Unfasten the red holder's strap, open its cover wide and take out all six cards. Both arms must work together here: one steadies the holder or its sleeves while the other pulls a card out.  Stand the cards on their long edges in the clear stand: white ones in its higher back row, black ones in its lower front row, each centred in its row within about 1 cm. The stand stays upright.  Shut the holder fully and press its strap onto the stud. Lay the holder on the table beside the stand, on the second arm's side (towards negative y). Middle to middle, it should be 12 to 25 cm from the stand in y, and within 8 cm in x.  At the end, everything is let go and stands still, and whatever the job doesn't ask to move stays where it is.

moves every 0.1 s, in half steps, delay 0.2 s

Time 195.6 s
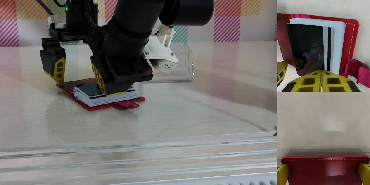C517 R474549418501600504583496556092 L487541393472583548545556430000

R530452460493498495500 L500524484488498496500
R532454458495498495500 L502524484488498496500
R528456461 L502524484488498496500
R523458463498498500500 L502524484488498496500
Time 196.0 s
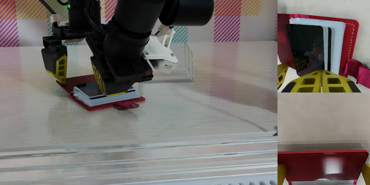C517 R477548416505600502582495556092 L487541393472583549545556430000

R515458466 L502524484488498496500
R509460467499498504500 L502524484488498496500
R506460469501498506500 L502524484488498496500
R502462470501498506500 L502524484488498496500
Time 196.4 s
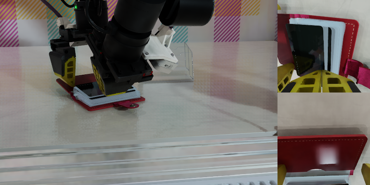C517 R481549412509600499582493556092 L487541393472583549545556430000

R499460476503498508500 L502524484488498496500
R493460481503498508500 L502524484488498496500
R490460484503498508500 L502524484488498496500
R490458486503498508500 L502524484488498496500
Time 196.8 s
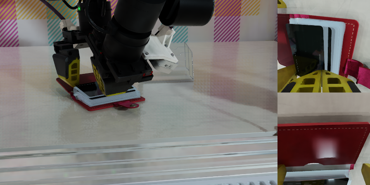C517 R483549411510600498582493556092 L487541393472583549545556430000

R490458486503498508500 L502524484488498496500
R490458486503498508500 L502524484488498496500
R490460486503498508500 L502524484488498496500
R493466489503498508500 L502524484488498496500
R499480494 L500524484488498496500
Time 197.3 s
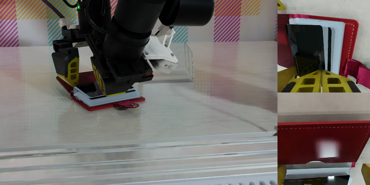C517 R482546409508600499582494557092 L487541393473583549545556430000

R502496500 L500524486488498496500
R502506502 L500524484488498496500
R502508502 L500524484488498498500
R502508502 L500524484488498498500
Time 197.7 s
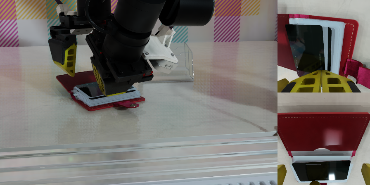C517 R481543408505600500582496557092 L487541393473583549545556430000

R501508504 L500524484488498496500
R499506504 L502524486488498496500
R499506504 L502524486488498496500
R498506502 L500524484488498496500
R500506502 L500524484488498496500
R500506500 L500524484488498496500
R500506500 L500524484488498498500
R500506500 L500524484488498498500
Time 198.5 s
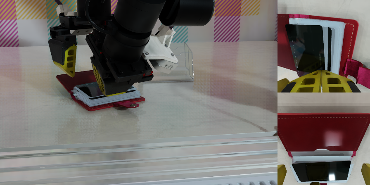C517 R481543408505600500582496557092 L487541393473583549545556430000

R502504500 L500524484488498496500
R502506500 L502524486488498496500
R500504500 L502524486488498496500
R500504498 L500524484488498496500
R498510498 L500524486488498496500
R496516497498496498500 L500524486488498496500
R496518497 L500524484488498496500
R498522498 L500524484488498498500
R498522498 L500524484488498498500
R498518498 L500524484488498498500
